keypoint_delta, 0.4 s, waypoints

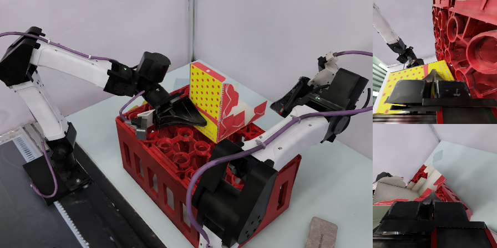R 224 504 663, -27 30 92, 82 57 5, 0. L 37 554 653, 64 24 -73, -10 97 23, 0. Camera 817, 0 65 76, 100 -1 0

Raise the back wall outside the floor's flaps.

R545517510499472506489482504 L522504517495502496495502496
